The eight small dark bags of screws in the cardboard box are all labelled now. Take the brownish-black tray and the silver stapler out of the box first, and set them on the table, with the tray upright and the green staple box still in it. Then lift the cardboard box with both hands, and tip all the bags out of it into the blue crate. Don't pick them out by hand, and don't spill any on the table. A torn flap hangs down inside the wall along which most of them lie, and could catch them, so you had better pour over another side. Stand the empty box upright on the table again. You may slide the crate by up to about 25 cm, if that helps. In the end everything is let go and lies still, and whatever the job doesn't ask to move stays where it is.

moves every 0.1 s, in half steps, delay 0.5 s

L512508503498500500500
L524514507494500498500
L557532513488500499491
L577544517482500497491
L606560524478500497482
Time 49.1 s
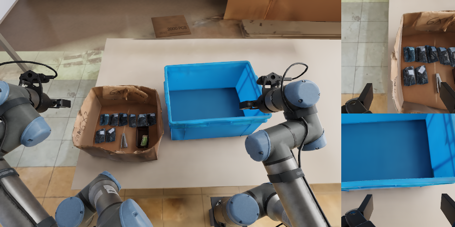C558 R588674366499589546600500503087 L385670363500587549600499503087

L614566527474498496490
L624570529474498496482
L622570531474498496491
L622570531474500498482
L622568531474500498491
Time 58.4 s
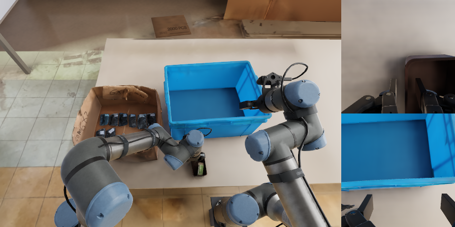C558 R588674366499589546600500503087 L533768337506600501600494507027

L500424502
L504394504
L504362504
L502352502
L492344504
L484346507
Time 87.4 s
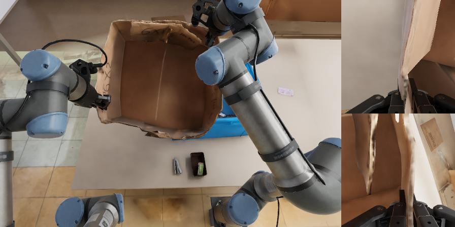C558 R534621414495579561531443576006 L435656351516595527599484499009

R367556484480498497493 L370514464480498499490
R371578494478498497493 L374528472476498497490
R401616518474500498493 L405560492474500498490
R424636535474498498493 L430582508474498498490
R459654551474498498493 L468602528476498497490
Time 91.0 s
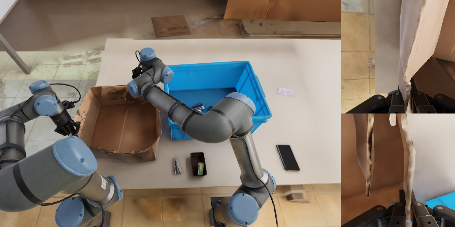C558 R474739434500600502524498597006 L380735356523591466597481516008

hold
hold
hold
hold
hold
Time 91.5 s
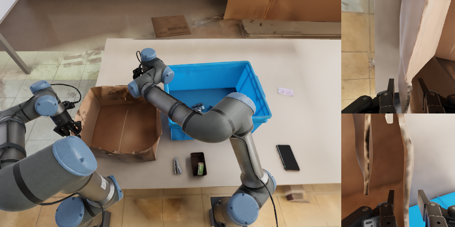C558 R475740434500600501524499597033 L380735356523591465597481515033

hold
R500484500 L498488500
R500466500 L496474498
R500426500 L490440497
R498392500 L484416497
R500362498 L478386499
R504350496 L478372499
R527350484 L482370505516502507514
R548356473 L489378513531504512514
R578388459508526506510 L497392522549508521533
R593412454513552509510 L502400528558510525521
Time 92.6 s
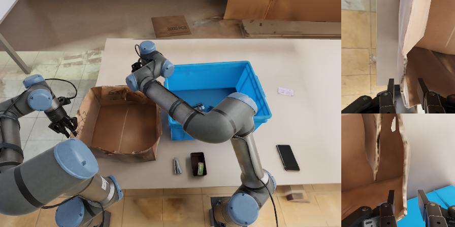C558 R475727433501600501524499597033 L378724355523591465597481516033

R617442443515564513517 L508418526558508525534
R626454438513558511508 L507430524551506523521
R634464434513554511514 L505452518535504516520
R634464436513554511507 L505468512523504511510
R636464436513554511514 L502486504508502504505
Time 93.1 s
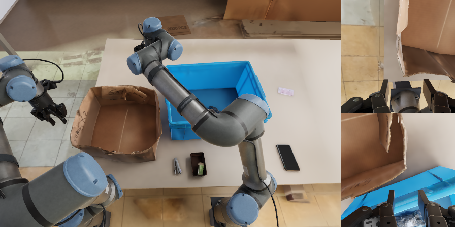C558 R484697428499600503533497594038 L375696359514598485599487509054

R634464434513554509508 L500496500
R634464434513556509515
R634464434513554511508
R636466434513554511515
R634466434513554511508
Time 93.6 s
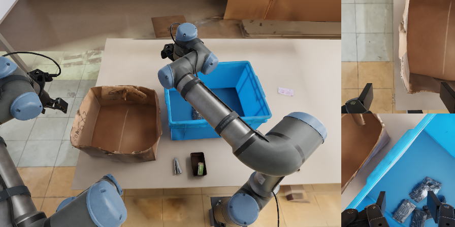C558 R513688413494599515572494569057 L377683363500599517600500502087

R624470438513550509513
R613472445513546509506
R582480461508532506507
R556484473504522504500
R525492486502510502500
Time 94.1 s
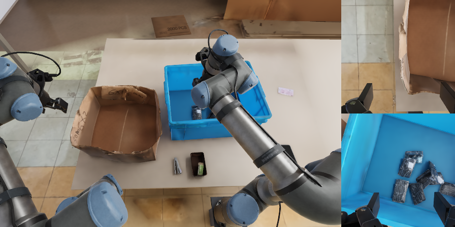C558 R544680398496596527595496531076 L377682363500599517600500502087

R514496493
hold
hold
hold
hold
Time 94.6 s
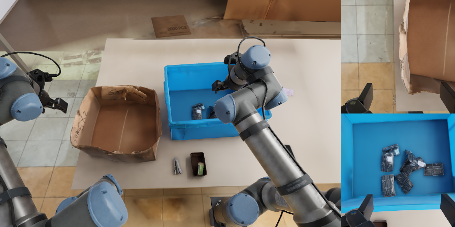C558 R564675388499594534600500504087 L376683363500599517600500502087

hold
hold
hold
hold
hold
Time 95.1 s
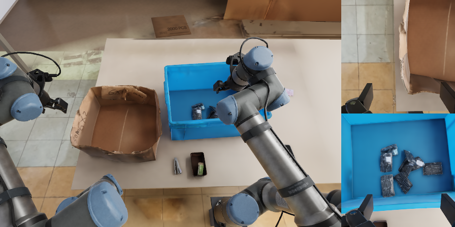C558 R565675388499594534600500502087 L376683363500599517600500502087

hold
hold
hold
hold
hold
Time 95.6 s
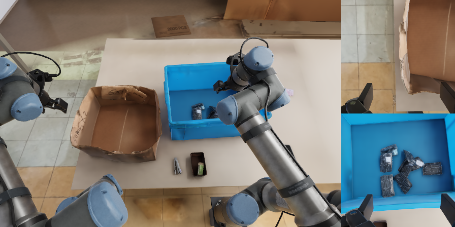C558 R565675388499594534600500502087 L376683363500599517600500502087

hold
hold
hold
hold
hold
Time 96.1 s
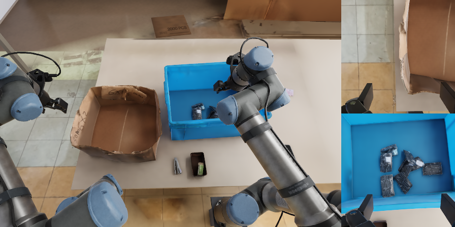C558 R565675388499594534600500502087 L376683363500599517600500502087

done
